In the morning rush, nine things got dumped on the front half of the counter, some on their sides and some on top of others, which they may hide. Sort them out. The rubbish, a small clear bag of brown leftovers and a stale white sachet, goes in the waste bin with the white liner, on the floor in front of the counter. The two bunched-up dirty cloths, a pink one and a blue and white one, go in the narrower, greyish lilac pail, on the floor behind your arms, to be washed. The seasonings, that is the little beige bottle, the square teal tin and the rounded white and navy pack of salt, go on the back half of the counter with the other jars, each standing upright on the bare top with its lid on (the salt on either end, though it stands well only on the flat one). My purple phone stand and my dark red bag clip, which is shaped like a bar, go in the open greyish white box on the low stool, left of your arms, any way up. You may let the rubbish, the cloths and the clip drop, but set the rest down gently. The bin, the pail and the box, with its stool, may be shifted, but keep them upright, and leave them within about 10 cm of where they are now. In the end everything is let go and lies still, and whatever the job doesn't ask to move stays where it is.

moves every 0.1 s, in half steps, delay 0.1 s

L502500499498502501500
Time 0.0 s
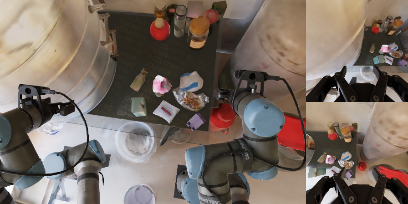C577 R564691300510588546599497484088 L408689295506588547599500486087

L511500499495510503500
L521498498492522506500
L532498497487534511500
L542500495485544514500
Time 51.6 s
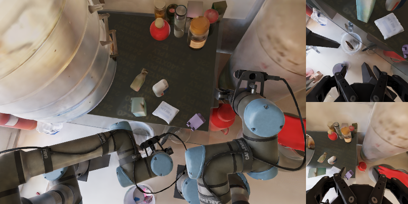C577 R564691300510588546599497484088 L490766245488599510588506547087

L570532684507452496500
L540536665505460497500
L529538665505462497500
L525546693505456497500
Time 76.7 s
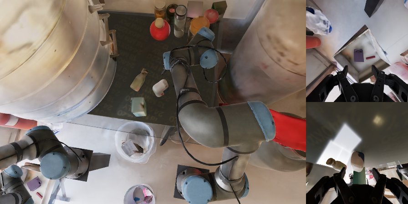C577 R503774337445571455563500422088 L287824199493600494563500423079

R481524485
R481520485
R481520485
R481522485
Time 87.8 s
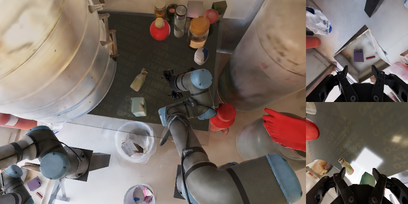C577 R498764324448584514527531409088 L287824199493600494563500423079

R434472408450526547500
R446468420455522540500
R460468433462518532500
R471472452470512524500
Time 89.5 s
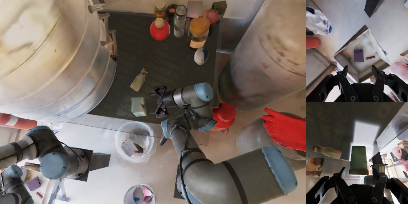C577 R480760304423564498503501400088 L287824199493600494563500423079

R474524497
R475524499
R484518499
R484518499
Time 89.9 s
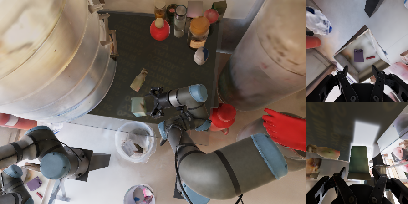C577 R475764304423564498503500400088 L287824199493600494563500423079

R481518498
R474524497
R476524496
R477524498
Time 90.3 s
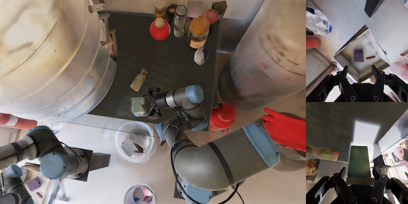C577 R471768304423564498503501400088 L287824199493600494563500423079

R477522498
R482516500
R488510499500500500460
R494506501500500500460
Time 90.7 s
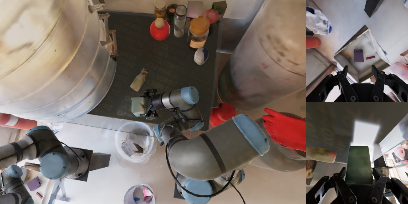C577 R468771304423564498503500400087 L287824199493600494563500423079

R496504500500500500460
R500504500499500498460
R502504499499500498460
R502504499499500498460
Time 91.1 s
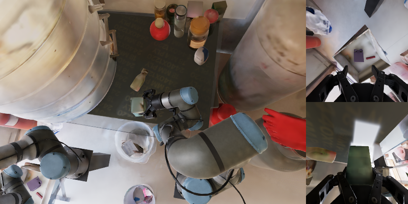C577 R467771304423564498504500400075 L287824199493600494563500423079

R511462504499506498490
R520422508497512499490
R540406518497526499490
R555424526496534500490
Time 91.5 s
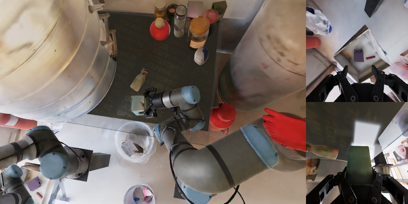C577 R470762305424564501498499400075 L287824199493600494563500423079

R543460519497526499490
R518484509498510501490
hold
hold
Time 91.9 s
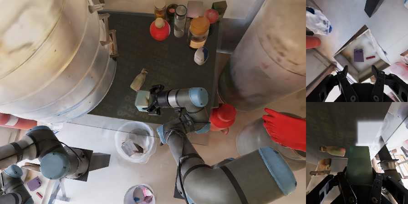C577 R476755307424565509486497401075 L287824199493600494563500423079

hold
hold
R509502536501510497490
R538514629500536496490
R585532741501568493490
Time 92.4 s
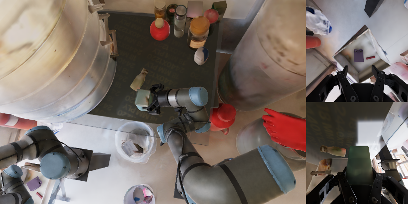C577 R477756312425565513482498402075 L287824199493600494563500423079

R571528690500554496490
R607538715501564497490
R647546735503576501490
R633542702503566501490
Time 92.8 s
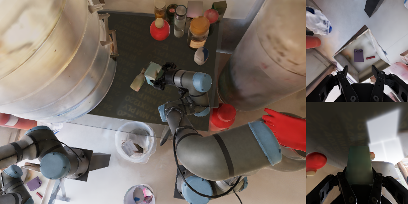C577 R493761351438567541445499417075 L287824199493600494563500423079

R621540648504554503490
R589528597504536503490
R576524580504530503490
R520508517500506500490
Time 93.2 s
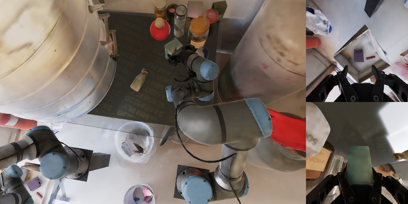C577 R516768381455564562419500441075 L287824199493600494563500423079

hold
hold
hold
hold
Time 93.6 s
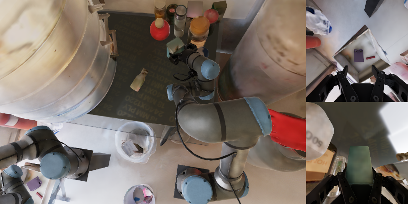C577 R516769381455564562419500441075 L287824199493600494563500423079

hold
R499502498501502502490
R499504498
R499506498
R500508500
R500506500
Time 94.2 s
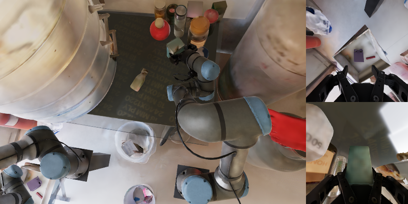C577 R516769381455564563418500442075 L287824199493600494563500423079

R500506500
R500504500
R500506500
R500504500
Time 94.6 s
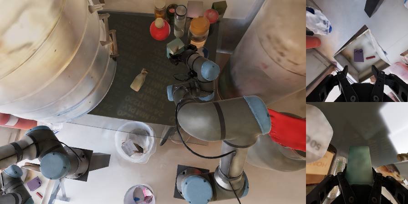C577 R516770381455564563418500442075 L287824199493600494563500423079

R500506500
R500506500
R500508500
R500506500
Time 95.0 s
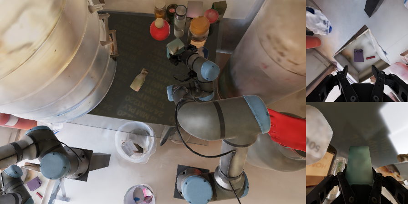C577 R516771381455564563418500442075 L287824199493600494563500423079

R499508498
R500500500
hold
hold
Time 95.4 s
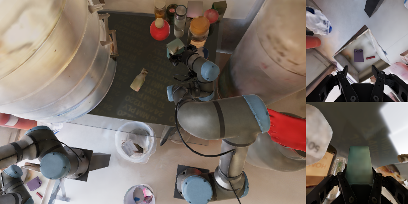C577 R516771381455564563418500442075 L287824199493600494563500423079

hold
hold
R500498500500500500514
R500496500500500500513
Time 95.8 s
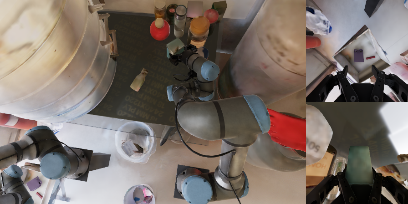C577 R516771381455564563418500442075 L287824199493600494563500423079

R500496500500500500513
R500496500502500499508
R512458483
R525418465
